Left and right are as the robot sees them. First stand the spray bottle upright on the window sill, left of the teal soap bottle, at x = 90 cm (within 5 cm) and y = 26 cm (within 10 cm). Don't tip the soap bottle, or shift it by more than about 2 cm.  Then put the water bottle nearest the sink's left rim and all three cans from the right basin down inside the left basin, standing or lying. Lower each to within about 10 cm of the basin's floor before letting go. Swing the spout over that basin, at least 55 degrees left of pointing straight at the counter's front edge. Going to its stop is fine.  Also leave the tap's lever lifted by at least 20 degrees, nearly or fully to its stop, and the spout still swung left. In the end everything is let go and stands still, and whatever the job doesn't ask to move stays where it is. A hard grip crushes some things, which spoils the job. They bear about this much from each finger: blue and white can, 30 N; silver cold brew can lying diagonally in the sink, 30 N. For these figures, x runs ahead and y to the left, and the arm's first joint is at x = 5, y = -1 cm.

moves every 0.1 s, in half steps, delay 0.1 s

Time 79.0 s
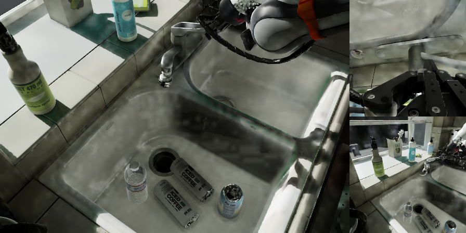C553 R524630419467586538425500434000e624537317

R467448534500494500500
R465448534500494500500
R467450534500494500500
R465454534498494500500
R469458530498492500500
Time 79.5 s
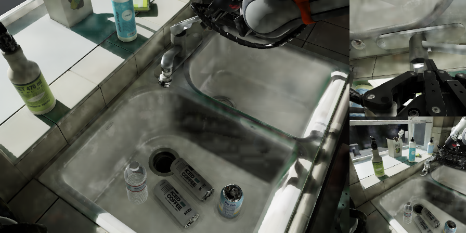C553 R520623423467587538425501434000e621538318

R470462527498492500500
R475470522500492500500
R479474518500494500500
R484480513500494500500
R486484511498494500500
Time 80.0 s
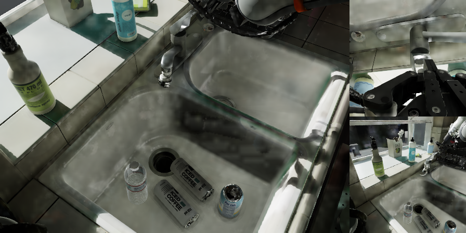C553 R517620426467587538425501434000e619538320

R487484508498494500500
R487484508498494502500
R487484508500494502500
R487484508500494502500
R487484508502494502500
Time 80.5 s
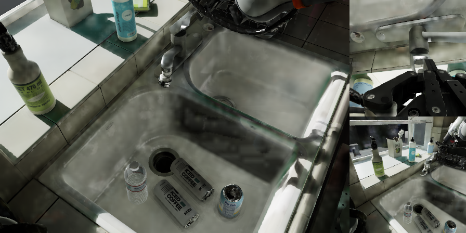C553 R517620426468587537425500433000e619538320

R487484508
R499486496
R509490484
R542488450503496504540
R573488416503496504540
